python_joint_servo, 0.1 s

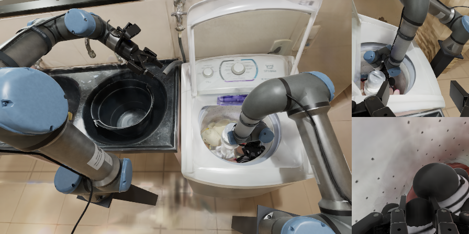R joints -67 -165 -102 -38 93 207, 379 -345 -387, -55 -17 -82, 4 97 -23, 30. L joints -74 -96 -100 -118 42 119, 447 164 289, -24 -85 -48, -94 7 34, 79. Camera -3 -102 821, 43 23 -87, 25 -96 -14
right.servo_j([-1.176, -2.885, -1.776, -0.667, 1.624, 3.613])
right.gripper.move(0.030)
left.servo_j([-1.287, -1.679, -1.743, -2.064, 0.732, 2.077])
left.gripper.move(0.079)

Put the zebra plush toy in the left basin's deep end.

right.servo_j([-1.146, -2.790, -1.854, -0.654, 1.572, 3.605])
right.gripper.move(0.000)
left.gripper.move(0.078)
